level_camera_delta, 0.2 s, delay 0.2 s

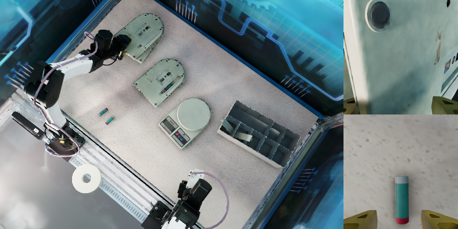R 81 1224 -25, 10 91 40, 97 1 -25, 30. L -202 1208 593, 53 64 55, 45 -77 45, 46. Camera 1281, 0 98 22, 100 0 0

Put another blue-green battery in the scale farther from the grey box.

R504512510499500500499 L505457505520502480484
